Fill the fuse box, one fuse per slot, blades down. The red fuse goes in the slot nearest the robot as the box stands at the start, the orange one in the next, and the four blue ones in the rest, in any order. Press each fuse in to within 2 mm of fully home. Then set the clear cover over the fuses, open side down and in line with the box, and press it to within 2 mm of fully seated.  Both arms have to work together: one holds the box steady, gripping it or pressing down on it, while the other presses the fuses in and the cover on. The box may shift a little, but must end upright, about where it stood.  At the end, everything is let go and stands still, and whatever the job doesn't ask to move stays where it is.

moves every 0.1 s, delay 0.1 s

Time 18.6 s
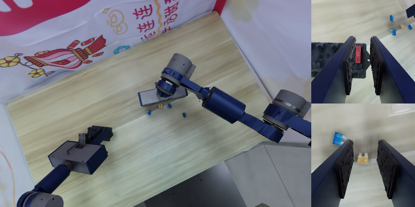C580 R509708287498600509598500522026e578632256 L458691254538574556589455498017e465677168

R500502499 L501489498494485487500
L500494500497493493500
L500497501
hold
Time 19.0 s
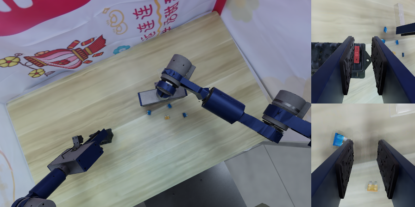C580 R509710287498600509598500522026e578633256 L458688253540572557579441519018e471674173

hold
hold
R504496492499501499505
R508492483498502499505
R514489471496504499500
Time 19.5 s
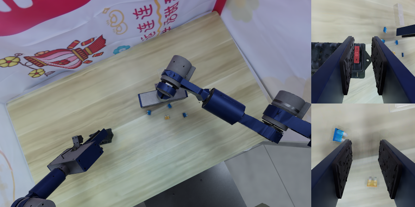C580 R510708284499600508598500521030e578634256 L458688254540572557579441519018e471674173

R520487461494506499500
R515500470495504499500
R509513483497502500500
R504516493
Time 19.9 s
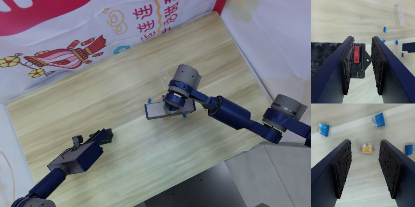C580 R515706272500600501599500515030e583643255 L458688254540572557579441519018e471674173

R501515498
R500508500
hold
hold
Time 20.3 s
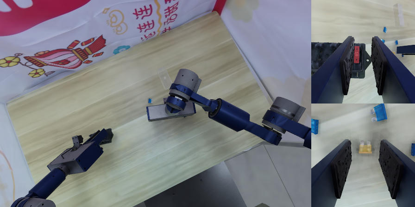C580 R516711270500600500599500514030e584646254 L458688254540572557579441519018e470674173

hold
L501502500501502502500
L502504500501504504500
L502507501503507507500
L503510501505510510500
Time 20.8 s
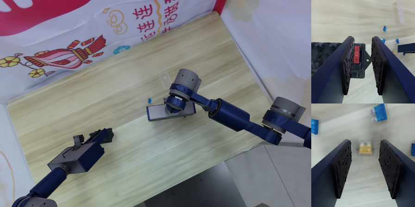C580 R516711270500600500599500514030e584646254 L458688254540572557582444513018e470675172

R499498500 L504514501506512512500
R498497499 L504517501507514513500
R485490497500501502470 L504518501507514513500
R473482497500501505470 L505518501507515514500
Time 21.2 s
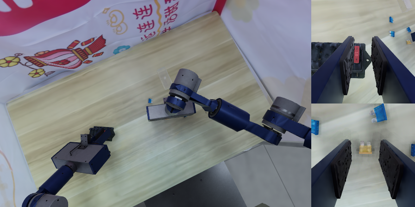C580 R515710270500600500599500514019e584646254 L460694255537573557591460492018e468678166

R454481496499502515492 L505517501507515514500
R441483496499503523500 L504516501507514513500
R437488497498504528500 L504515501506513513500
R435490497498504531500 L504515501506512512500
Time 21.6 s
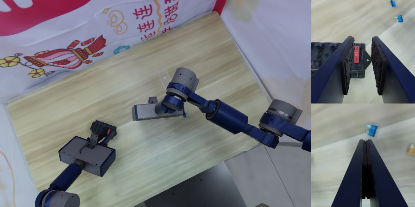C580 R494702269474597500596526511000e581645251 L462701256534574557593482468018e465681159

R436491497497504532500 L503513501506511511500
R436491497496503532500 L503512500505510509500
R445496497497503525500 L502510500503507506500
R456500495497503519500 L501508500502504504500
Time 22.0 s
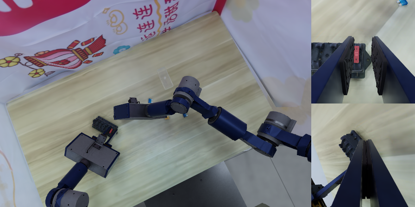C580 R467698269434575499575566504000e584654245 L464706256532575558588499453018e462683154

R467504491498501511500 L501506500
R476510489499500504500 L500505500
R484508491 L500504500
R491505494 L500503500
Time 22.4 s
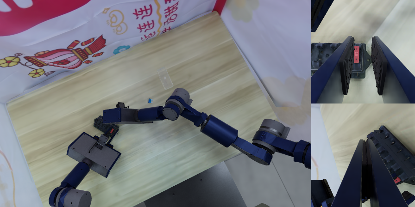C580 R454701265424565498565576502000e580654240 L464708256532575558587502451018e462683152

R496502498 L500502500
R498500499
hold
hold
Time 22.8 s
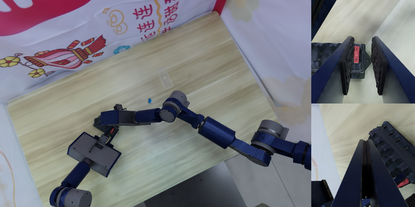C580 R452702264424565498565576502000e579652239 L464709256532574559587502451018e462683152

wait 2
R498503498
R496507497
R495511496500501500500
R494513495
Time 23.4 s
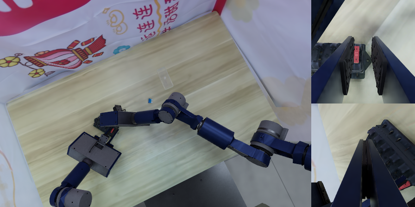C580 R451704263424565499565576502000e578652239 L464709256532574559587502451018e462683152

R497512496
R501510498
R502508499
R501506500
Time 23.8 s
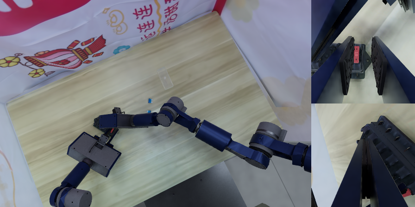C580 R450708262423564499564577502000e577651238 L464709256532574559587502451018e462683152

R501504500
R501502500
R501502499
R501502499
R501502500
hold
R501502500
R501502499
R501502499
R501502500
hold
R501502500
R501502500
L500499500
R501502499 L500498500
R501502499 L500496500
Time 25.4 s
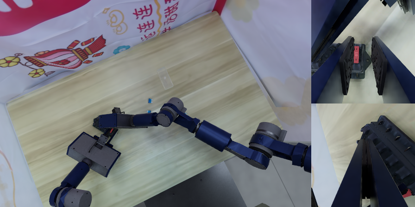C580 R449708262423563499563577501000e577651237 L464709256531575559587502451018e462683152

R501502500 L500495501
R501502500 L500494500
R501502500 L500494500
R502502500 L500494500
